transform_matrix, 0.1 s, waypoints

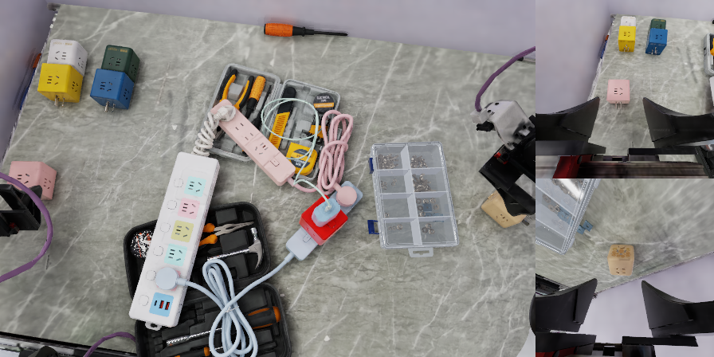R 418 -409 104, -2 1 -100, 79 -61 -2, 87. L 287 461 110, 92 13 -37, 15 -99 0, 87. Camera 157 -3 787, 30 5 -95, 15 -99 0
right matrix: 0.612 0.790 -0.021 0.418 0.791 -0.612 0.005 -0.409 -0.008 -0.020 -1.000 0.104; gripper: 0.087
left matrix: 0.369 0.146 0.918 0.287 0.056 -0.989 0.134 0.461 0.928 0.002 -0.373 0.110; gripper: 0.087

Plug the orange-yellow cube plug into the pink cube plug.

right matrix: 0.614 0.789 -0.023 0.417 0.789 -0.614 0.005 -0.409 -0.010 -0.022 -1.000 0.104; gripper: 0.088
left matrix: 0.401 0.132 0.906 0.272 0.069 -0.991 0.114 0.458 0.913 0.017 -0.407 0.097; gripper: 0.088
